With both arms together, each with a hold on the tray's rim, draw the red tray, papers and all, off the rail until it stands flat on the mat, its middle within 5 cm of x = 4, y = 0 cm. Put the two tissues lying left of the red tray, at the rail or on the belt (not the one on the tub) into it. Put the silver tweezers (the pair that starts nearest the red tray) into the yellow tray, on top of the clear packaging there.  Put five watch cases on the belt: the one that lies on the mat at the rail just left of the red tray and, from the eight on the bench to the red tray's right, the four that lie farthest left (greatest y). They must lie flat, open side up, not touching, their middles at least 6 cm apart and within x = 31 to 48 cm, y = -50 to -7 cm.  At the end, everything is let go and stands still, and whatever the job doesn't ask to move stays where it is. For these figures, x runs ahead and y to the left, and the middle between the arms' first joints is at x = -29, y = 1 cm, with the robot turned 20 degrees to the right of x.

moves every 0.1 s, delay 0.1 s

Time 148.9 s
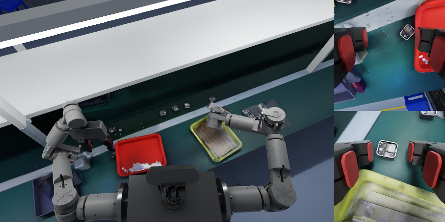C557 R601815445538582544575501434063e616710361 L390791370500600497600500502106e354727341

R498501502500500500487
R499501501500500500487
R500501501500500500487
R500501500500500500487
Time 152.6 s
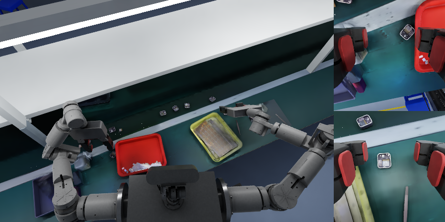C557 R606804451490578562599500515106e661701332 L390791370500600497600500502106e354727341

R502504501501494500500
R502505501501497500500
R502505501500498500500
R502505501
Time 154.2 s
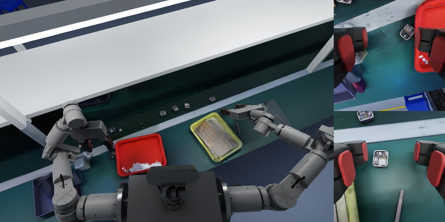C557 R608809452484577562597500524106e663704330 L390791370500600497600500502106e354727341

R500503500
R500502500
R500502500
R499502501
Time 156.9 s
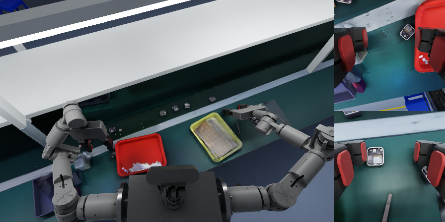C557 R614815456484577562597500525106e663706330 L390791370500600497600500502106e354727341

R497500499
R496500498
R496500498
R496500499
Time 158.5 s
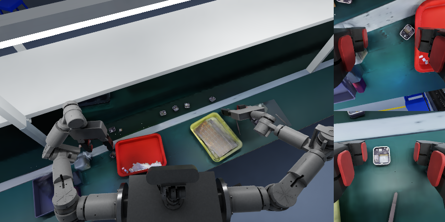C557 R611814454485577562597500524106e663706331 L390791370500600497600500502106e354727341

R498499500
R498500499
R498500499
hold
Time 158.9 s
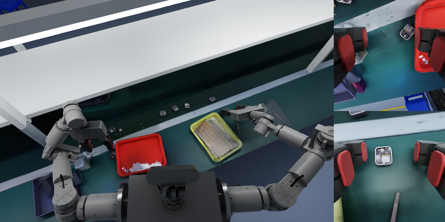C557 R610814454485577562597500524106e663706331 L390791370500600497600500502106e354727341

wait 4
R499500500
R499501500501499500500
R498502500501498500500
R497501499
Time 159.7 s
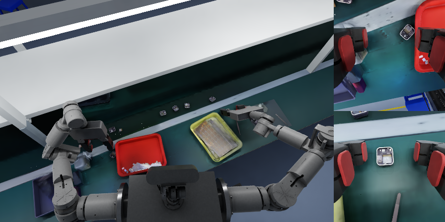C557 R609814454484576563597499525106e663706331 L390791370500600497600500502106e354727341

R498501499500498500500
R498502500
R498502500
R499502500
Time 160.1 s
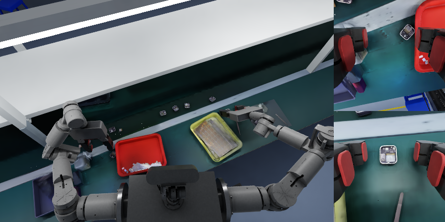C557 R608815453483577562596500527106e663706331 L390791370500600497600500502106e354727341

R500503500
R501502500
R500502499
R500500500
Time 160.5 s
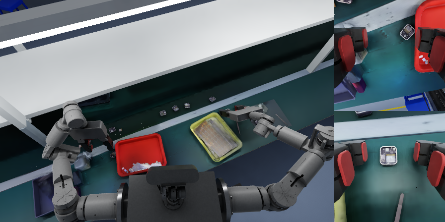C557 R608815454482576562596500527106e663706331 L390791370500600497600500502106e354727341

R500500500
hold
R500500499
R500499498
hold
R500499500500500500493
R500499499500500500493
R500500499500500500487
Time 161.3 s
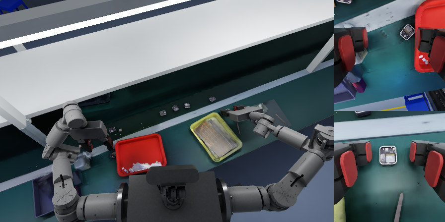C557 R608815454483576562596500527095e663706331 L390791370500600497600500502106e354727341

R500501500500500500487
R498501500500500500487
R496501499500500500487
R497502499500500500487
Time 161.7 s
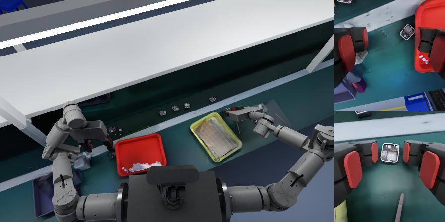C557 R608815454483576562596500527068e663706331 L390791370500600497600500502106e354727341

R499502499500500500487
R499501500500500500487
R500501500500500500487
R500501500500500500487
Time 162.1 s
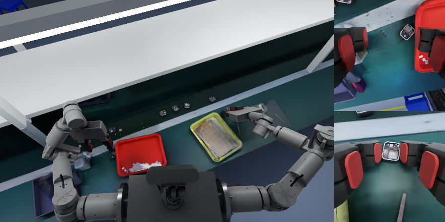C557 R607816453482576562596500527040e663707331 L390791370500600497600500502106e354727341

R500501499500500500487
R500497499500500500490
R500492500500500500495
R500484501
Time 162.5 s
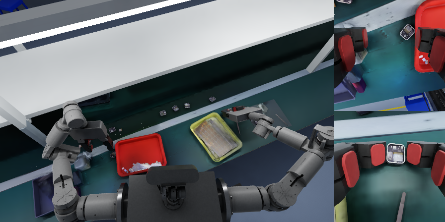C557 R607816452483577562596500527012e663706331 L390791370500600497600500502106e354727341

R500478500
R497477501
R495477503
R497486502
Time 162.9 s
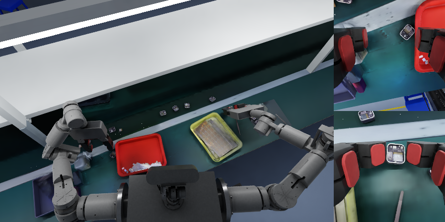C557 R607808453483577562597500526012e663703330 L390791370500600497600500502106e354727341

R499497500
hold
hold
hold
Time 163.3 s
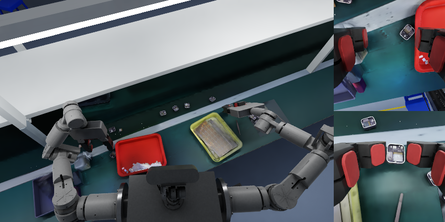C557 R606804454483576562597500526012e663702330 L390791370500600497600500502106e354727341

hold
R499499505e497500504
R493498517501500498497e489502515
R483497531501500497514e478504530
R473496543501501496496e465507541
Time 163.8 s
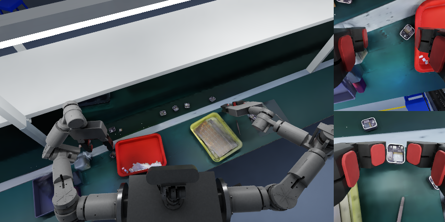C557 R604804458484577562596498526012e659702335 L390791370500600497600500502106e354727341

R458496548501502497500e454510547
R444500545501503498500e444514547
R437505537500504499514e437517542
R428511526498504501496e431520537
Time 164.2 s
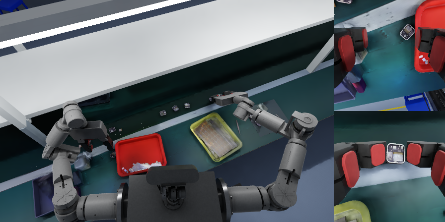C557 R586803477490576565597494522012e638707352 L390791370500600497600500502106e354727341

R426516512497505502500e431520527
R426519500496504503500e434519519
R440520493495504503514e444517510
R453519488495503502496e455513505
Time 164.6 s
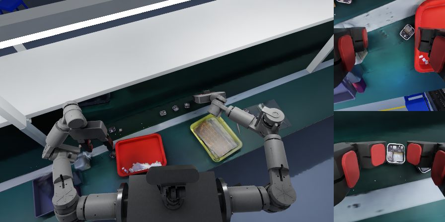C557 R555809480492579561599498516012e612714361 L390791370500600497600500502106e354727341

R470511491497502501500e473507502
R489504496e489502500
R498501499500500500514
R500500500500500500496
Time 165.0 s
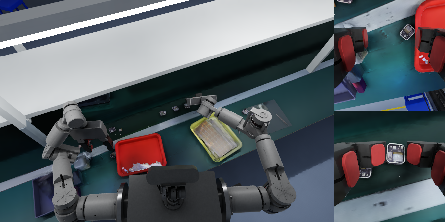C557 R545814476492581558599500513012e600718362 L390791370500600497600500502106e354727341

hold
hold
R500500500500500500514
R500499500500500500540
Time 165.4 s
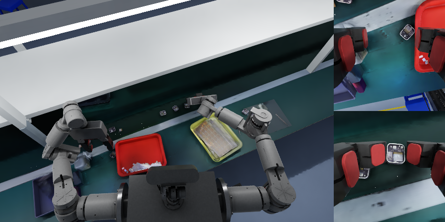C557 R546814477492581558599500513012e601718362 L390791370500600497600500502106e354727341

R500498500500500500540
R500495500500500500540
R499492500500500500540
R500486500500500500537
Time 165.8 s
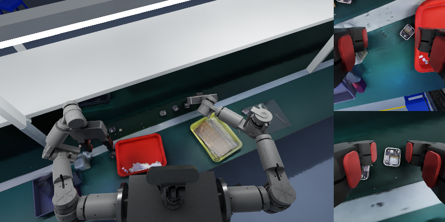C557 R546812477493581559599499513074e601716362 L390791370500600497600500502106e354727341

R500481500500500500540
R499478500500500500510
R500478501
R500488500
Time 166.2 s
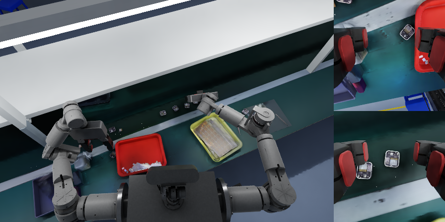C557 R546805477493581558599499512106e601713362 L390791370500600497600500502106e354727341

R500497500
hold
hold
hold
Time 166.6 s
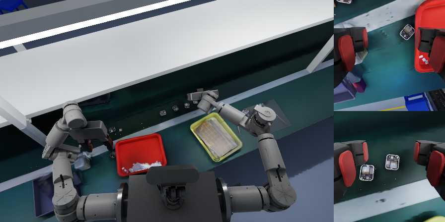C557 R546802477493580559599500513106e601711362 L390791370500600497600500502106e354727341

hold
R500502501500499501500e505503500
R501507506502497503500e515511499
R504513512504495505500e526521497
R507514517507493506500e535530493
R514512521510492506500e543537487
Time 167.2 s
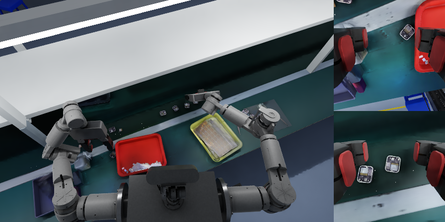C557 R546806480485578561598504519106e609718361 L390791370500600497600500502106e354727341

R526506522514492506500e550540480
R538497520517492505500e555540471
R547484517519492501500e553535465
R556476510521493497500e552530459
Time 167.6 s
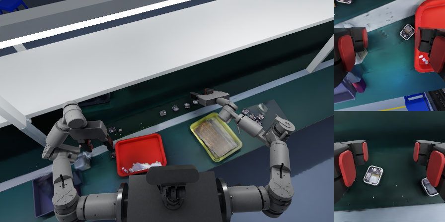C557 R557806489471562573594506532106e630733352 L390791370500600497600500502106e354727341

R555467501522492494500e549523455
R550463493521492492500e543514456
R544466486519493490500e537508458
R533465485516493490500e529502465
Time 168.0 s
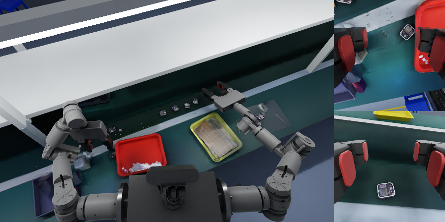C557 R579792490465539585590487542106e649742336 L390791370500600497600500502106e354727341

R521476484511494492500e521499474
R512487489507497495500e512498484
R504495496503499498500e504499494
hold
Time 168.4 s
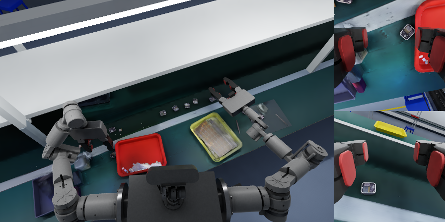C557 R586782485462529588584472545106e658742327 L390791370500600497600500502106e354727341

hold
hold
hold
R501501499e500501499
R504506497500501502500e501504495
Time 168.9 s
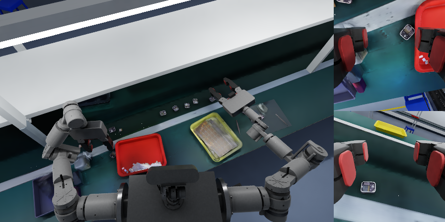C557 R586783485462529588584472546106e658743326 L390791370500600497600500502106e354727341

R508513493499501504500e502508490
R512518488499501506500e503511485
R519524483498502508500e505513479
R523526479499502507500e506513476
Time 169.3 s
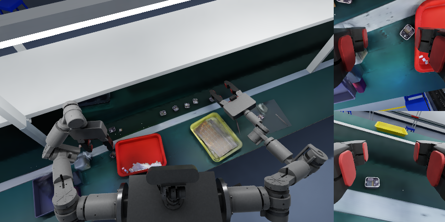C557 R589788481461527588587479545106e659747321 L390791370500600497600500502106e354727341

R527529474499502508500e506513472
R531525472500502508500e507510470
R533527466499502507500e507509467
R535525462500502506500e508506464
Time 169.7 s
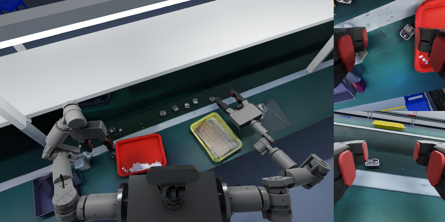C557 R601799470460523589590490543106e663751309 L390791370500600497600500502106e354727341

R533522460501502505500e508502465
R531517457501501505500e508498466
R528512456501500504500e508495467
R523507456501499503500e508493469
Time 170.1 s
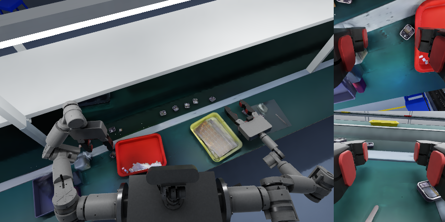C557 R617807454461520590591496540106e666752295 L390791370500600497600500502106e354727341

R518504457501498502500e507491472
R512504457501497502500e507489476
R508499462501496502500e506489481
R503497467501496502500e505490484
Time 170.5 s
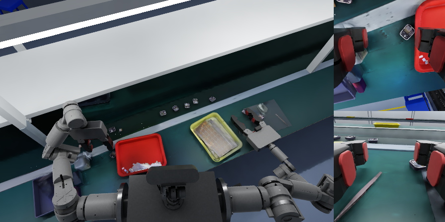C557 R624808437457516589590499544106e670748284 L390791370500600497600500502106e354727341

R499497470501496501500e504490487
R499496476500497501500e504491490
R498498482500497501500e503494493
R500500490e501497497
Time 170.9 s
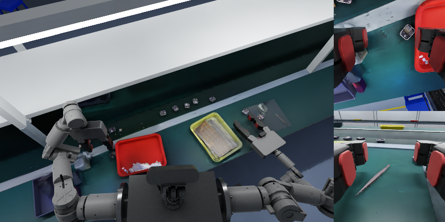C557 R625806426452515587588499548106e672745279 L390791370500600497600500502106e354727341

R499500497e500499499
hold
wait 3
R501502500
R501505499
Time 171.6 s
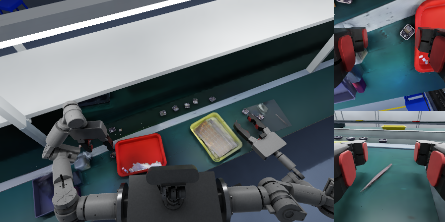C557 R624806424451514586587500549106e672744279 L390791370500600497600500502106e354727341

R501505500
R501504501
R500504500
R501503500
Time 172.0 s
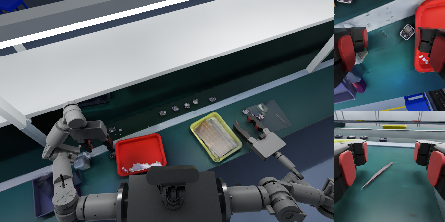C557 R624808423451514586587500550106e671746279 L390791370500600497600500502106e354727341

R501503500e501498504
R500503500e501497504
R500502500
R501502500
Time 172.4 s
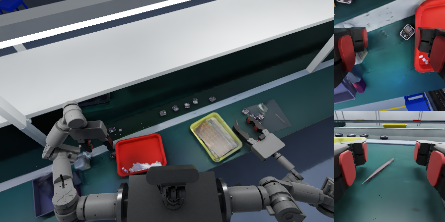C557 R624810423451515586587500550106e671746280 L390791370500600497600500502106e354727341

hold
R500502500
R500502500
R500502500
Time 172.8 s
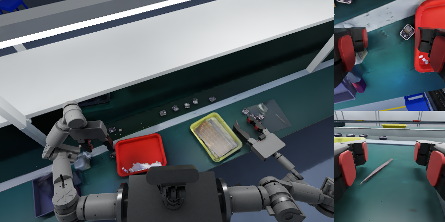C557 R625810423451514586587500550106e671747281 L390791370500600497600500502106e354727341

R500502500
R500502500
R500502500
R500502500e501497504
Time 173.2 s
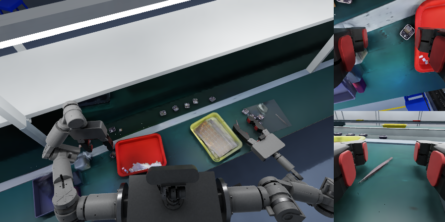C557 R625811423451514586587500550106e670748281 L390791370500600497600500502106e354727341

R500502500e501497504
R500503500
hold
hold
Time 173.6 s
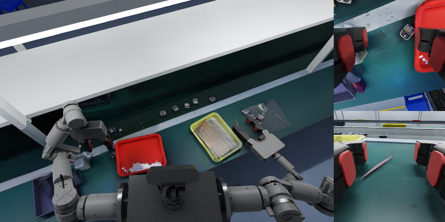C557 R625812423451514586587500550106e670747282 L390791370500600497600500502106e354727341

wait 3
R500501500
R500502501
R500502501
R500502500500501501500
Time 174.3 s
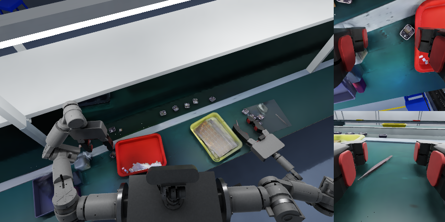C557 R625813424451514586587500550106e670748282 L390791370500600497600500502106e354727341

R500502500
R499503500e501498504
R500503501e501498505
R500503500
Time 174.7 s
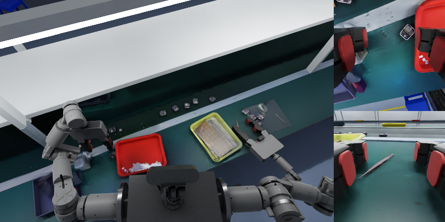C557 R624814423451514586587501549106e669749282 L390791370500600497600500502106e354727341

R500501501
hold
R500502500
R499503500
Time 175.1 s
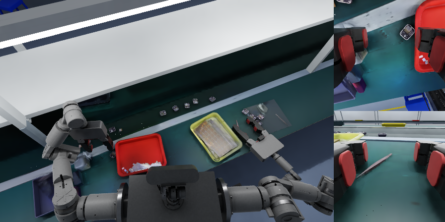C557 R625814424452514586587500549106e669749283 L390791370500600497600500502106e354727341

R500503501
R500502500
R500502500
R500502500e501497504
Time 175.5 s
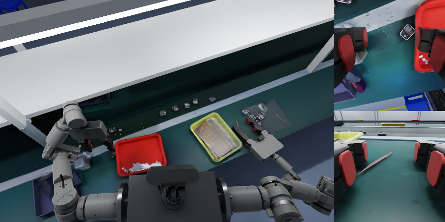C557 R625815424452514586587501549106e669750283 L390791370500600497600500502106e354727341

R500502500e502497505
R500501501
R500502501
R500502500
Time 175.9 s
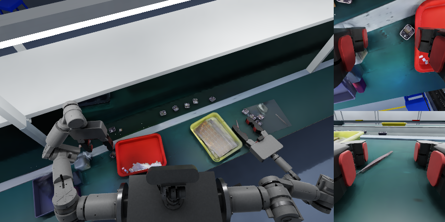C557 R625816424451514586587501549106e669750285 L390791370500600497600500502106e354727341

R500502500
R500502500
R499503500
R500500500
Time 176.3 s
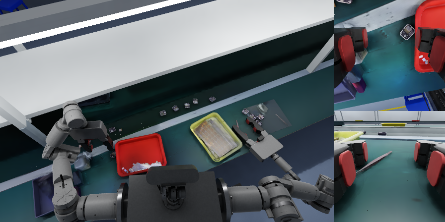C557 R625816424451513586587501549106e668751285 L390791370500600497600500502106e354727341

R500500500
hold
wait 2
R500500500500500500460
R500500500500500500460
